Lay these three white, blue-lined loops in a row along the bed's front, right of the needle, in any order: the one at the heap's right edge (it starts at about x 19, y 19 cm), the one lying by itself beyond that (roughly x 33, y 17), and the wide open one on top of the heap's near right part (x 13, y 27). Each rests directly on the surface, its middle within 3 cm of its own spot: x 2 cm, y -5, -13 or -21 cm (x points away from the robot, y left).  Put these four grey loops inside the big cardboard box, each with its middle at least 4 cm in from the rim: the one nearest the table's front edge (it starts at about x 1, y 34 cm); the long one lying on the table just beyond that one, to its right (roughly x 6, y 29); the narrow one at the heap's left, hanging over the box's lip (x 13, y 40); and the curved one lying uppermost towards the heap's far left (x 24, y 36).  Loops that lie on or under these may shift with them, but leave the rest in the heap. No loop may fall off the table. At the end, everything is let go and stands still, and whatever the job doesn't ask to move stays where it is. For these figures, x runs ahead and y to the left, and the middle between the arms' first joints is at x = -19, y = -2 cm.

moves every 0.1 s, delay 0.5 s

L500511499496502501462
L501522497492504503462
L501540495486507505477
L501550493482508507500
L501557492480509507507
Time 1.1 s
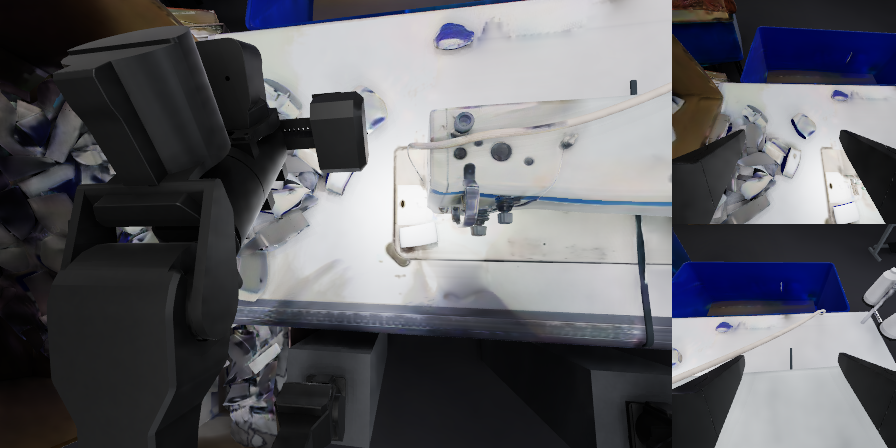C576 R586573296501563578600501497086 L471579301503566575600496499087

L502559492479510508500
L502559493479511508500
L502558492479510508500
L503551495487506505500
L504545497494503502500
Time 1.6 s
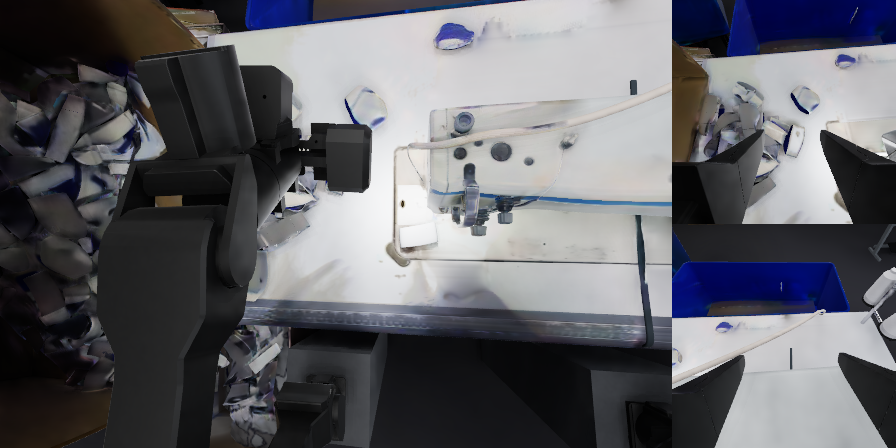C576 R586573296501563578600501497086 L472597299505580559599502489048

L504535499
L503526500
L502514500
L501504500
hold
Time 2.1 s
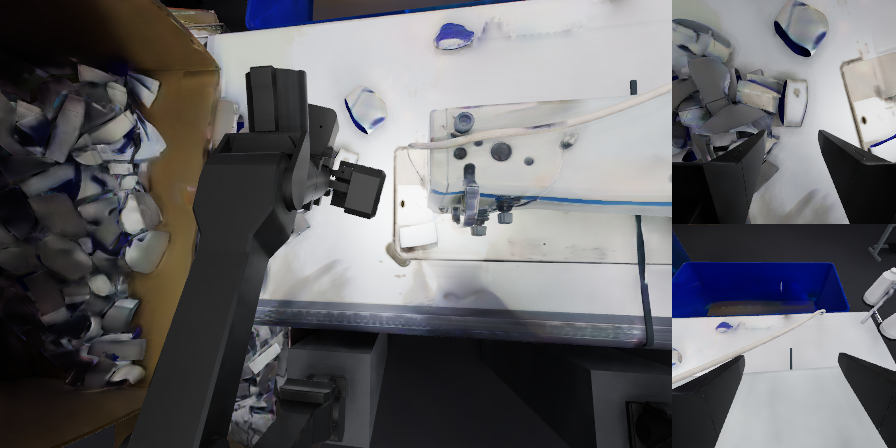C576 R586573296501563578600501497086 L474625295502595532596507473047

hold
hold
hold
hold
L501507504
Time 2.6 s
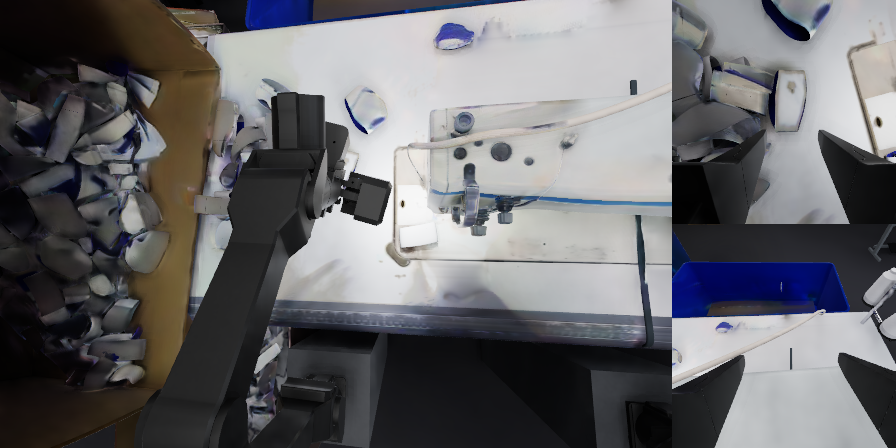C576 R586573296501563578600501497086 L475634294502595531596507472047

L500516508
L501521508
L501520508
L501519507
L500517506
L500510503499500500495
L500505501499500501495
L500501500500500501495
L500501500500500500495
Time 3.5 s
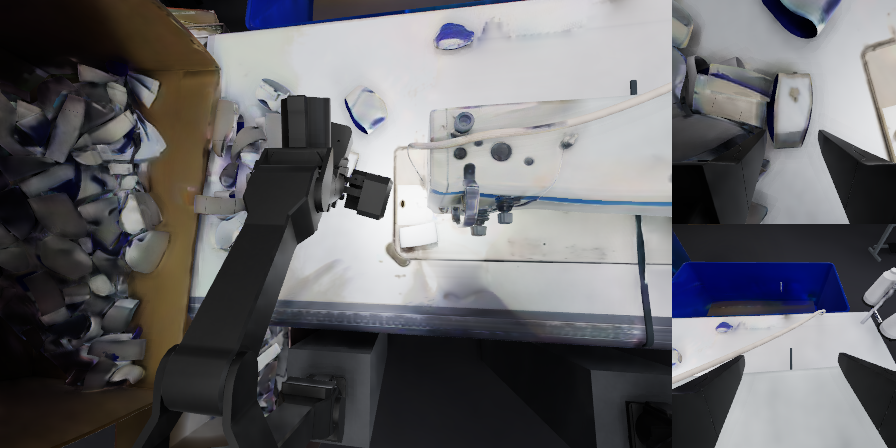C576 R586573296501563578600501497086 L475641298502595531596507473047

L500501500500500500495
L500500501500500500495
L500493499500500500495
L499485497500500500495
L498478494500500500495
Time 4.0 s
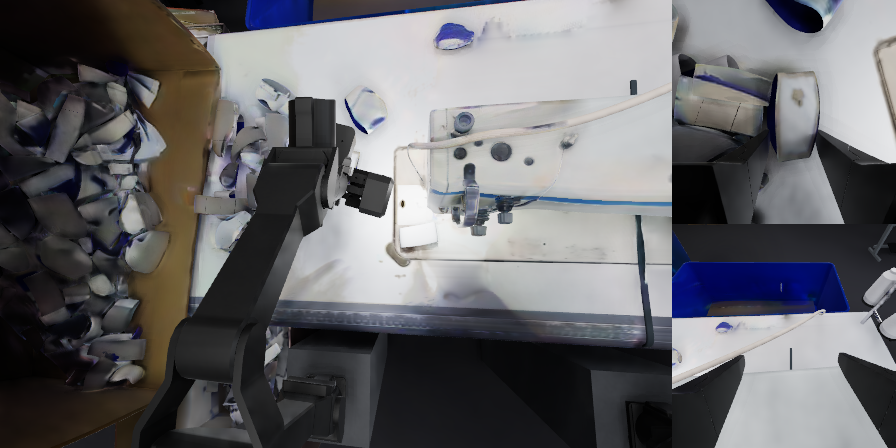C576 R586573296501563578600501497086 L475645299501595531596508472039

L498476493500500500495
L497479493500500500508
L498483493
L499490496
L500496499
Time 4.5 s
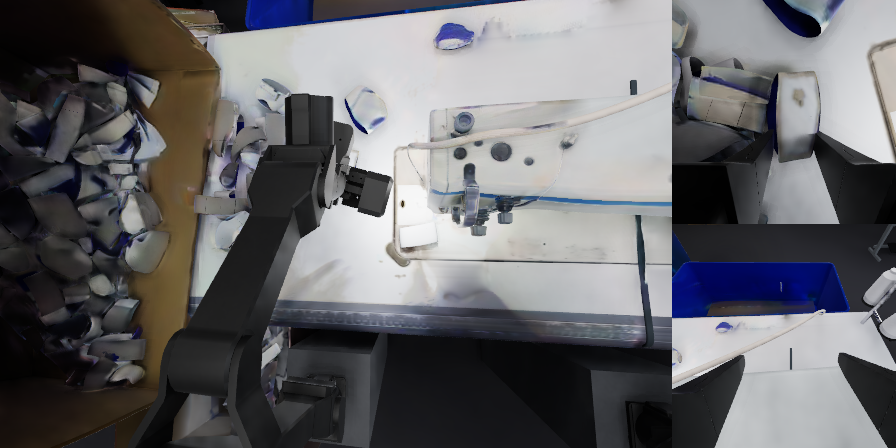C576 R586573296501563578600501497086 L475641298501595531596507473033

hold
hold
hold
L501500487500497499500
L503500474500493497500
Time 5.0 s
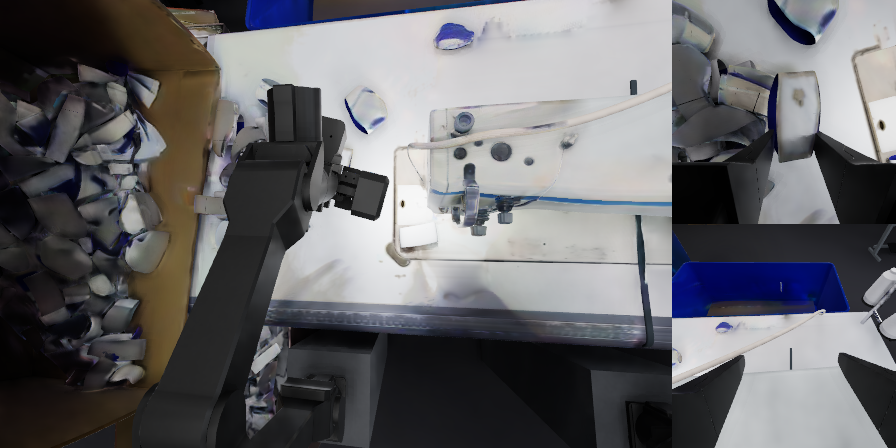C576 R586573296501563578600501497086 L474633296501595531596507473033

L507501455499487495500
L510500444499483494500
L518501439499484495500
L525502440499487496500
L537502449499493498500
L546502457
L555501468
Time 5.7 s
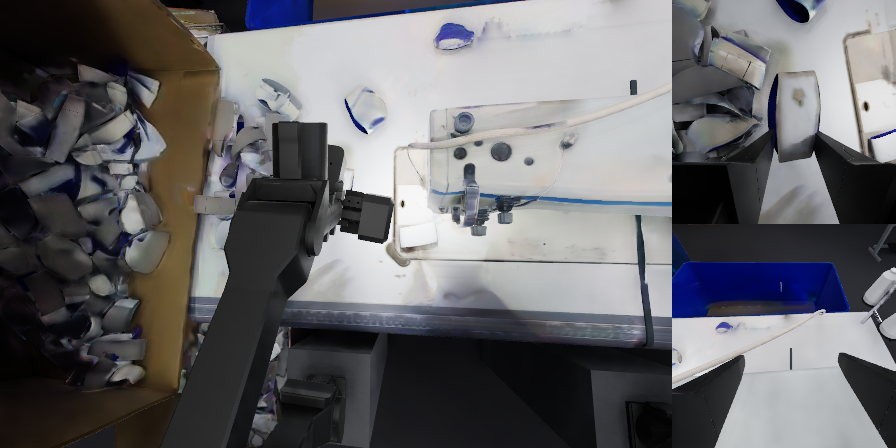C576 R586573296501563578600501497086 L476632283502595531599503485033

L559502475
L562501484501500502500
L564501489501500503500
L565500495500500503500
L565500497500500502500
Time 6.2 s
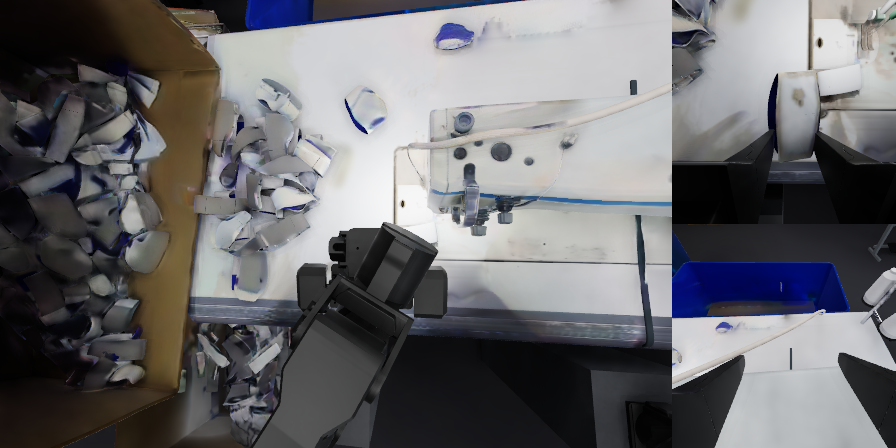C576 R586573296501563578600501497086 L493633257500595530600500499033

L565500498500500502500
L565500498500500503500
L565501498500500503500
L566501498501500503500
L560504500
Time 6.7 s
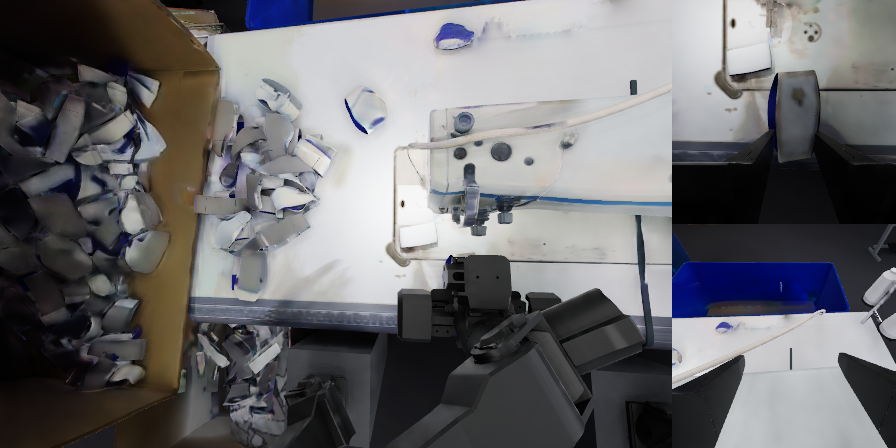C576 R586573296501563578600501497086 L524633251496595531600504499033

L556506502
L543513506
L534518507
L520522506
L510521505
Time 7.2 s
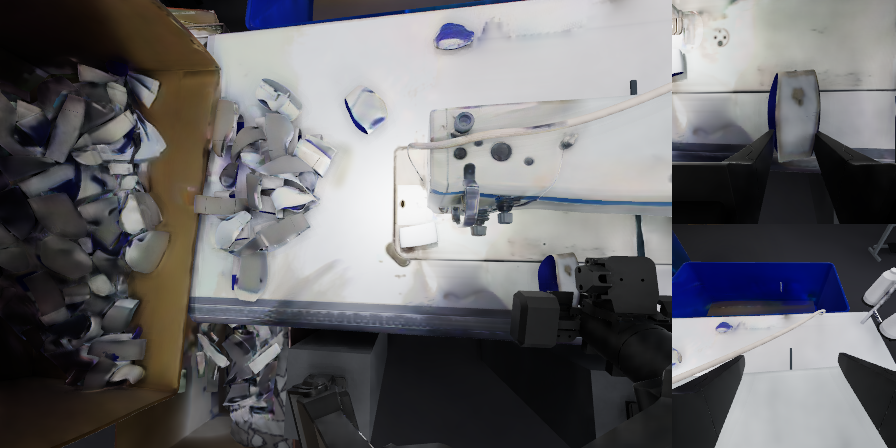C576 R586573296501563578600501497086 L557634250492594532600509499033

L503513502499500501517
L500505501500500501517
L500499501500500500508
hold
hold
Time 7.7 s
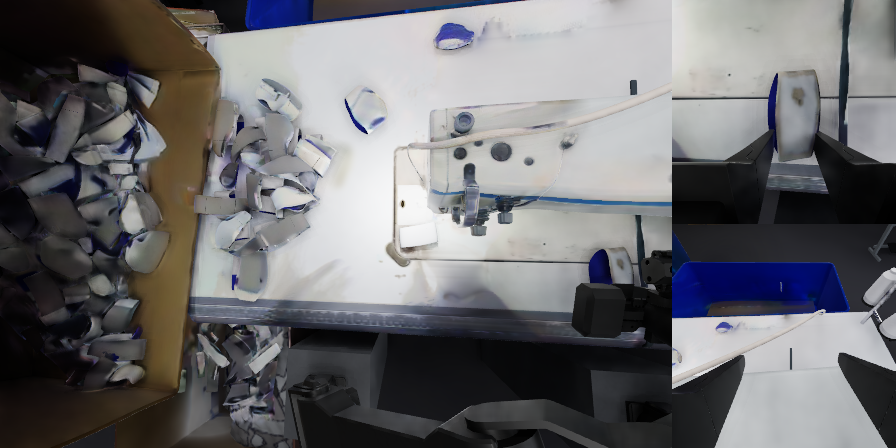C576 R586573296501563578600501497086 L574642253491594532599510499033

hold
hold
L499489496
L497478492
L477474490500499495530
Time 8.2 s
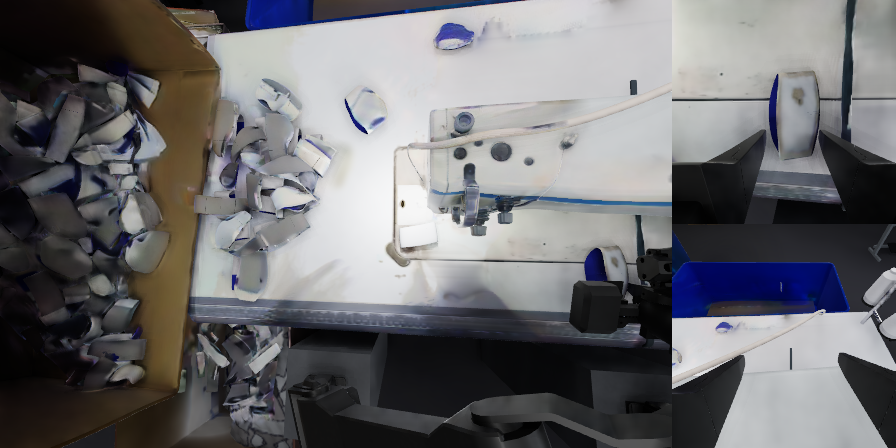C576 R586573296501563578600501497086 L574644253490594532599511499048

L458478490500499490530
L442489496500500493516
L437495500
L434499502
L433500502
L434500502
L434501502
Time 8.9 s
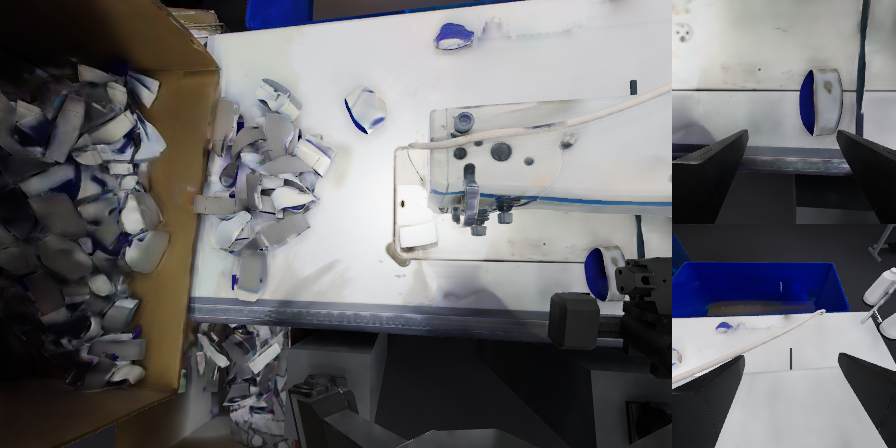C576 R586573296501563578600501497086 L563635250497595531600503500080

L434501503
L434501503
L435499508
L435499513
L438497521
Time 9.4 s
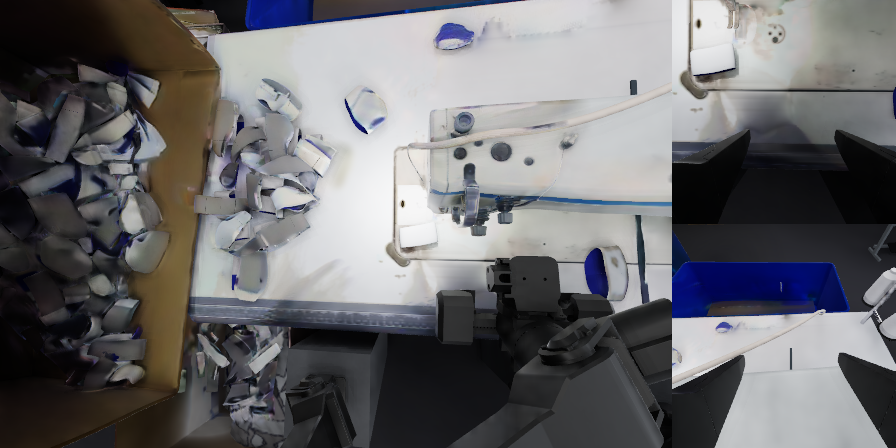C576 R586573296501563578600501497086 L530633251498595531600502500078

L440497526
L449496538
L457494548
L471493557
L479494561
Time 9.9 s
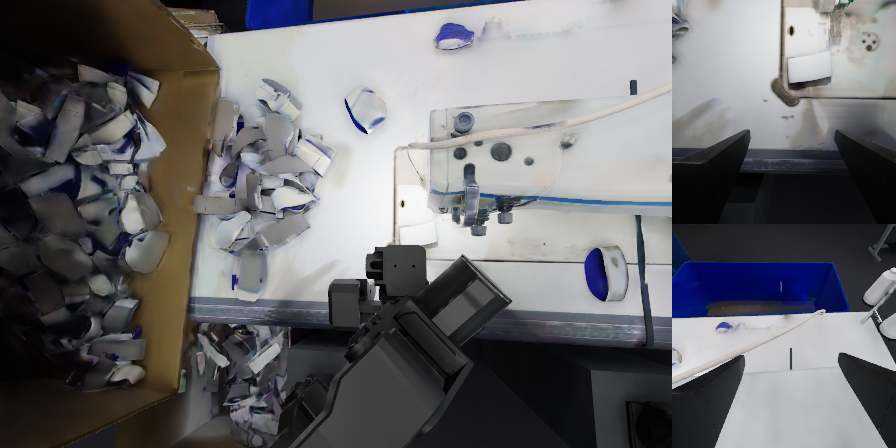C576 R586573296501563578600501497086 L497632255499595531600501500078

L488495565
L493494567
L498494566
L498494566
L506497560498487499500
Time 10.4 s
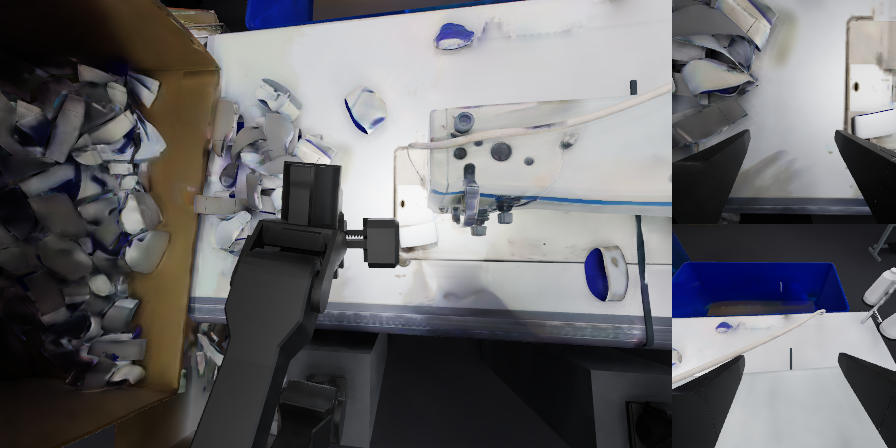C576 R586573296501563578600501497086 L476630278500595530600500499078

L515499554496475499500
L526503539494462498500
L531506528493456498500
L529510519494467498500
L524512515497481499500
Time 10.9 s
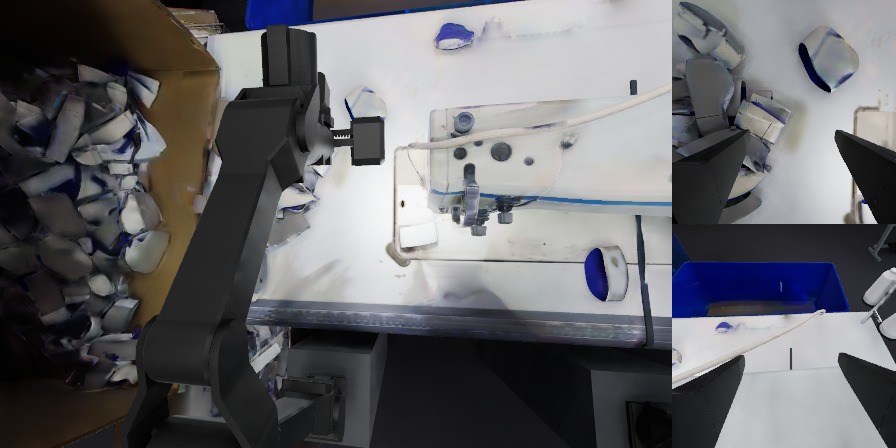C576 R586573296501563578600501497086 L473628311500595530600499502078

L511508508499494500500
L504503503
hold
hold
hold
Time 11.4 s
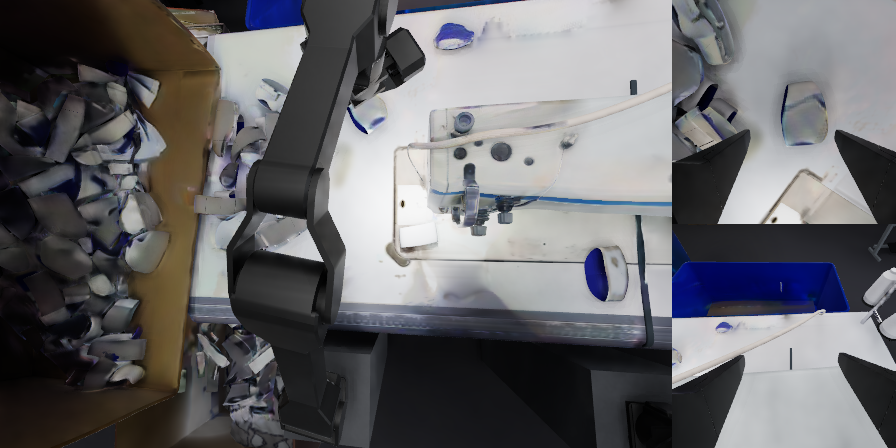C576 R586573296501563578600501497086 L485632327488598516583501556078

hold
L500509502
L499519504
L498524504
L497522504
L498519504
L498517504
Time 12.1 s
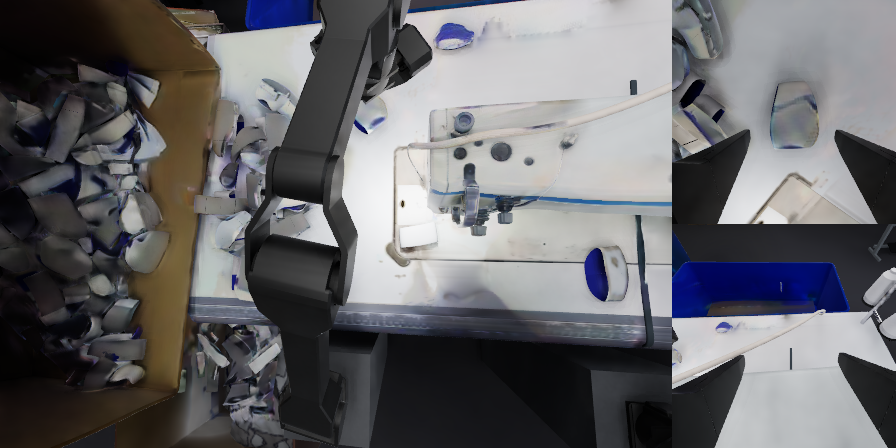C576 R586573296501563578600501497086 L487634328487598515581501559078

L498511502500499500495
L499504501500499500495
L500500500500500500495
L499499500500500500495
L500500500500500500495
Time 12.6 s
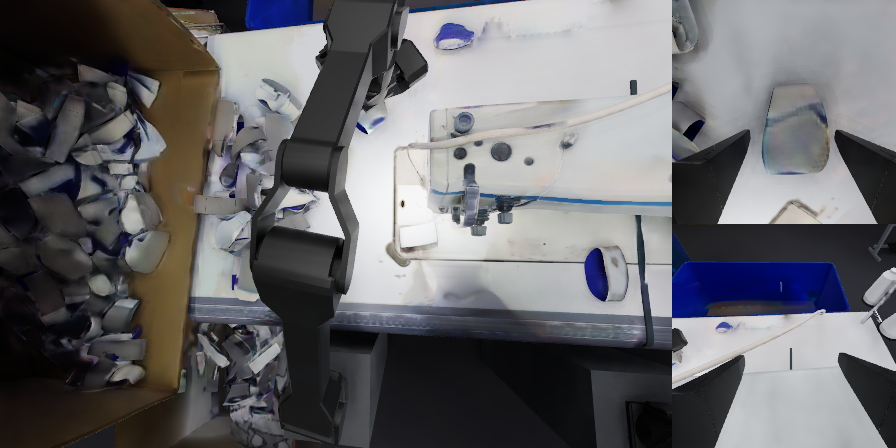C576 R586573296501563578600501497086 L486644330487598515581502559078

L500500501500500500495
L500500501500500500495
L500500500500500500495
L500499500500500500495
L500501500500500500495
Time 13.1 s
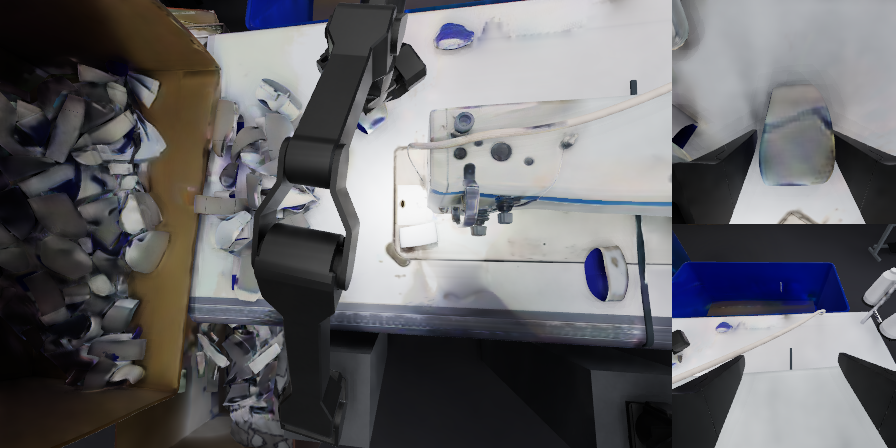C576 R586573296501563578600501497086 L486646330487598515581502559066

L500500500500500500495
L501500499500500500495
L501492499500500500495
L501484498500500500495
L502476497500500500495
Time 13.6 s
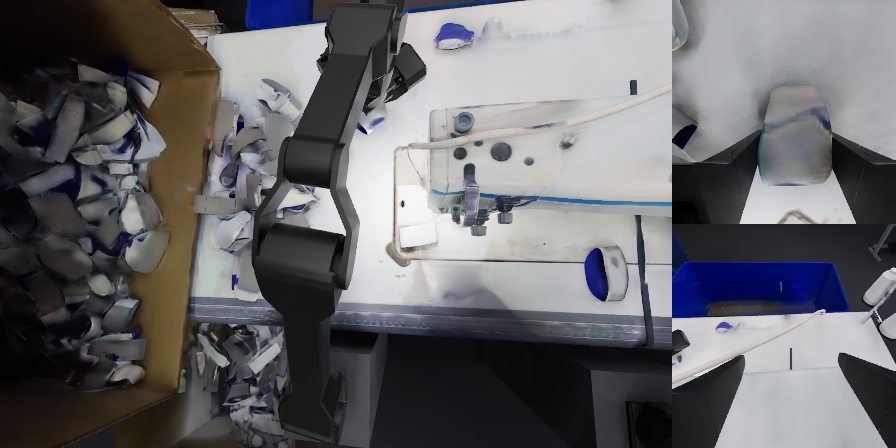C576 R586573296501563578600501497086 L486646330487598515581502559054

L504473495500500500508
L505477495
L504480496
L501489498
L500496499
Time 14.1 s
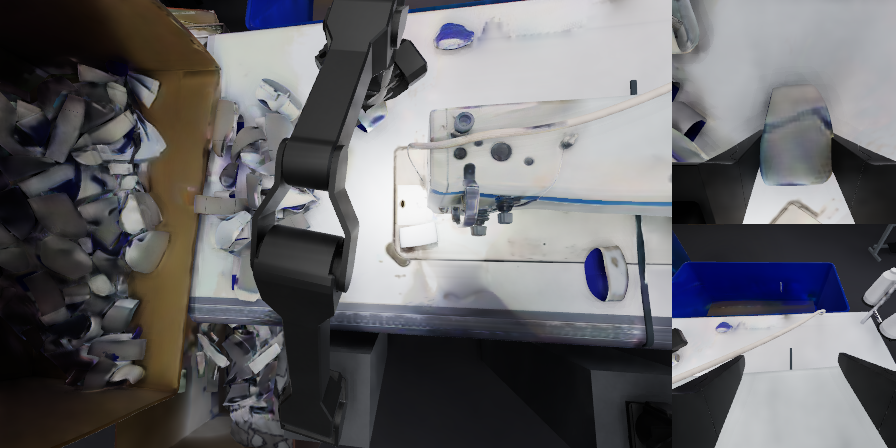C576 R586573296501563578600501497086 L486642330487598515581502559050

hold
hold
hold
hold
hold
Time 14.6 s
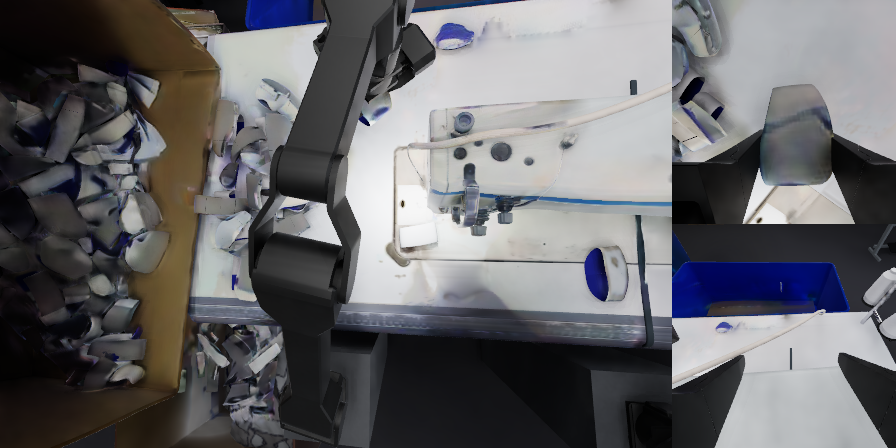C576 R586573296501563578600501497086 L488633328487598514581502559050

L489497494502512501500
L478493488505524501500
L469493478507538502500
L468493470507546502500
L474496459505534502500
L480497451503519501500
L492502442501506500500
L500505437
L505506435
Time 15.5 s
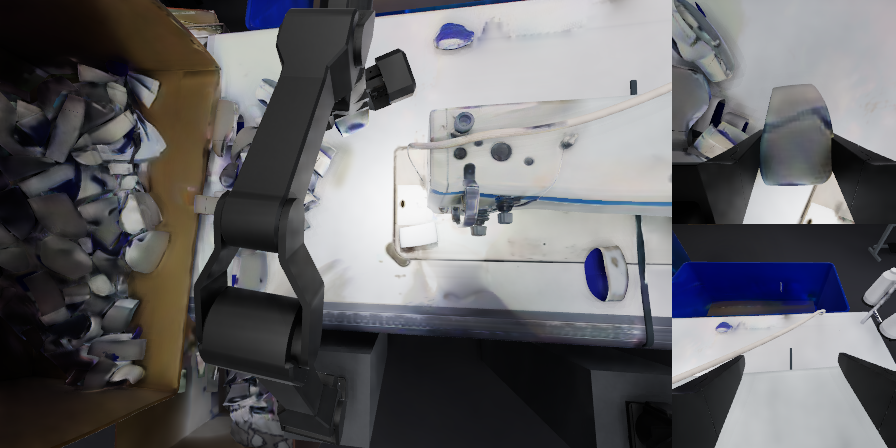C576 R586573296501563578600501497086 L479630322494597525597500525050

L505506434
L512506436
L518507437
L530506444
L539506450
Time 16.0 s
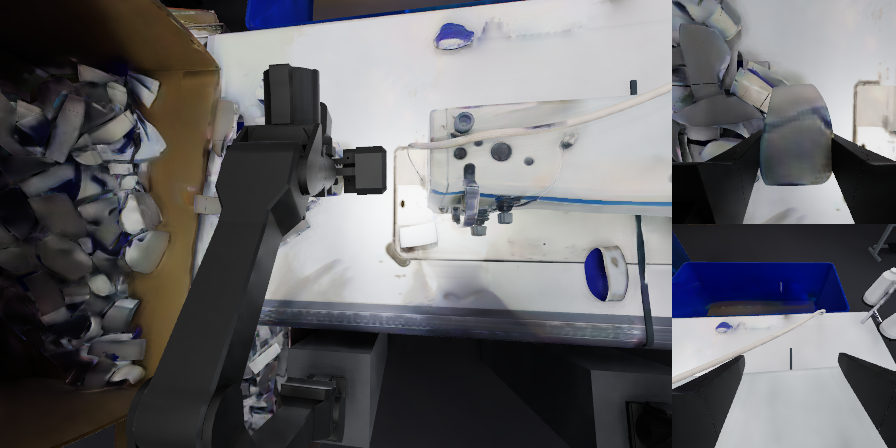C576 R586573296501563578600501497086 L474629295501595530600499499050

L551505461
L556505469
L561503479500501500500
L563503485499502500500
L565502492499504500500
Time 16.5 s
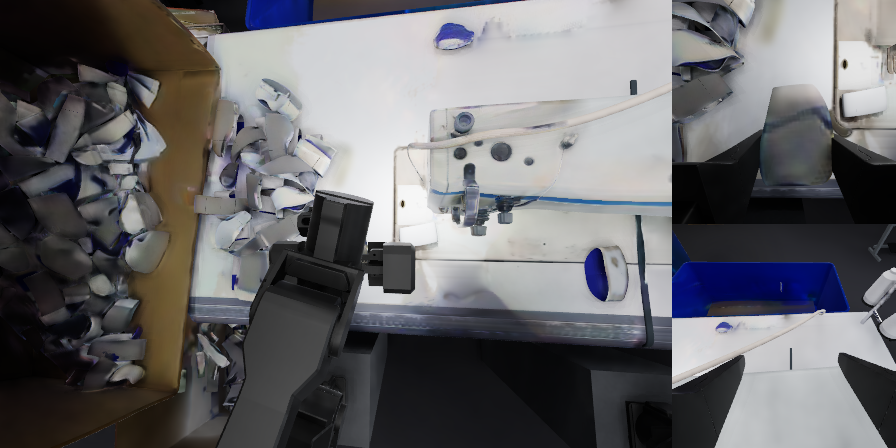C576 R586573296501563578600501497086 L483631264500595530600500499050

L566502496499504500500
L566502498498505500500
L567502500498505499500
L560505506499503500500
L554507510499502500500
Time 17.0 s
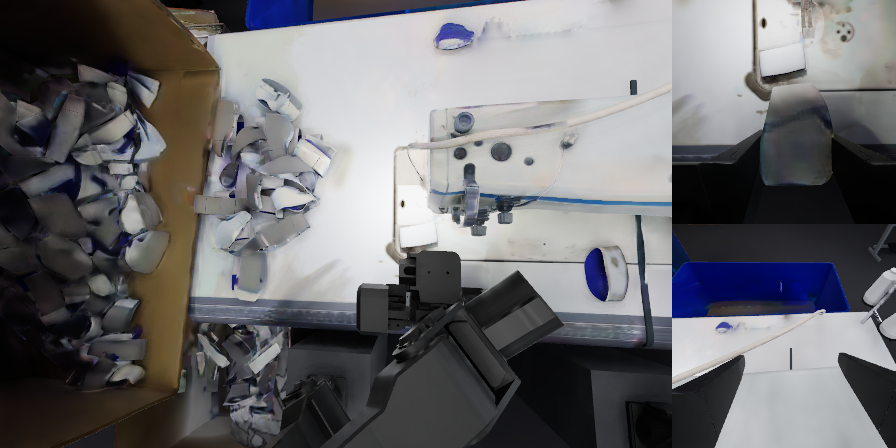C576 R586573296501563578600501497086 L512633252500595530600501497050

L540513514
L531518517
L517522513
L509521507
L503512502500500500519
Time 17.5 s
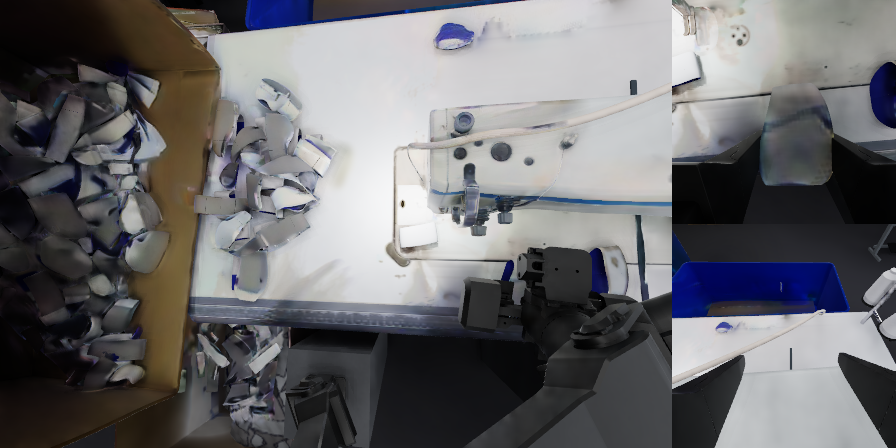C576 R586573296501563578600501497086 L544636253501596528599502489050

L500505501500500500519
L501499500500500500509
hold
hold
hold
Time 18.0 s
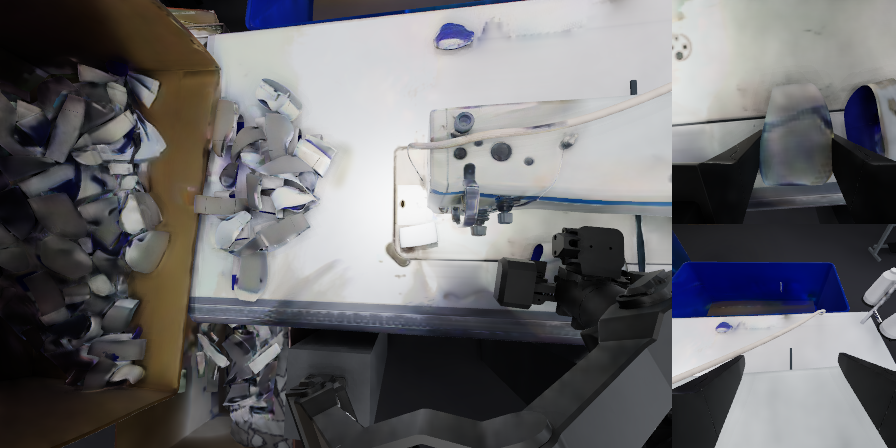C576 R586573296501563578600501497086 L555645258501596527599502489055

hold
L497489495
L494477490
L476473483503494499500
L458477478504488499500
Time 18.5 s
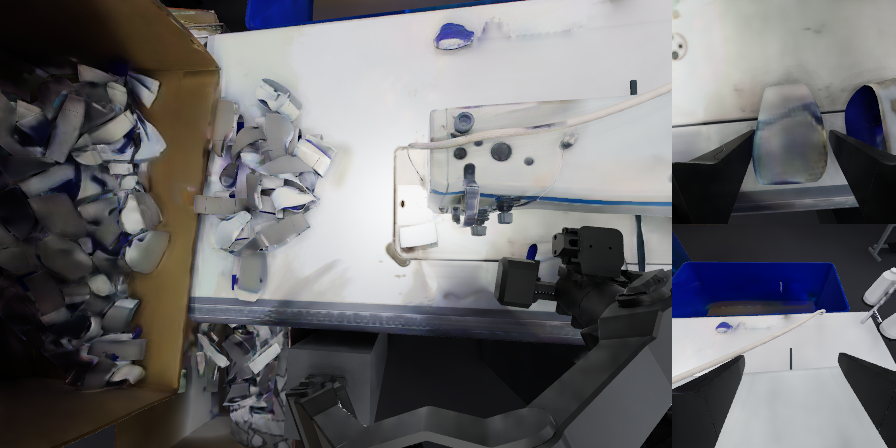C576 R586573296501563578600501497086 L555645258501596527599502489067

L442487485503491500495
L434493494501497500495
L430498500500500500495
L431499502500500500495
L432498507500500500495
L432497511
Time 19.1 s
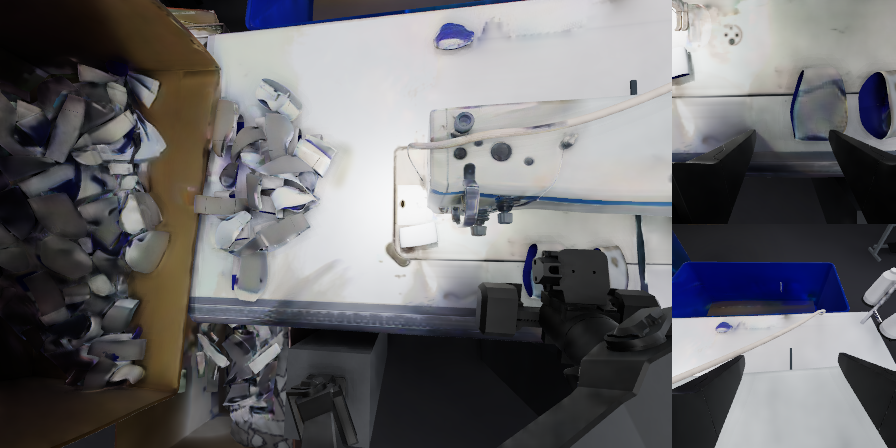C576 R586573296501563578600501497086 L543635251499595531600501498066

L434495518501510503500
L436493524503520506500
L439490531504525507500
L442489535504525508500
L443488538504525508500
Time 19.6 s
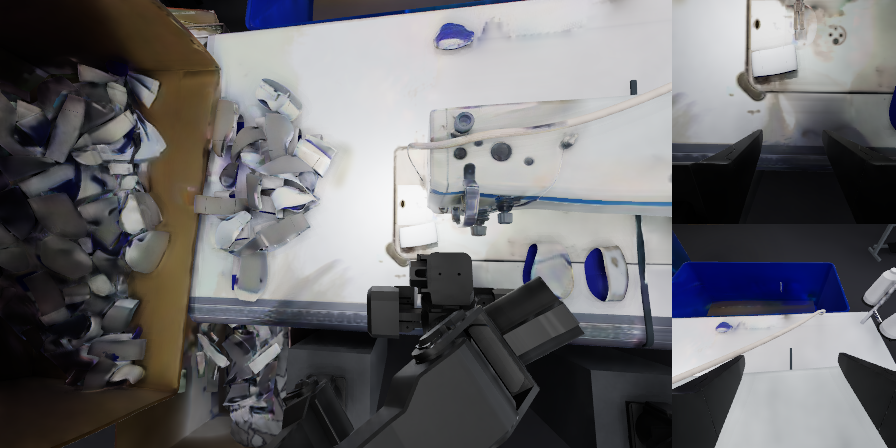C576 R586573296501563578600501497086 L509633253499595531600501500055

L444488539503526508500
L445491538503526507500
L447492537504525507500
L459502528503521506500
L471508520503518505500
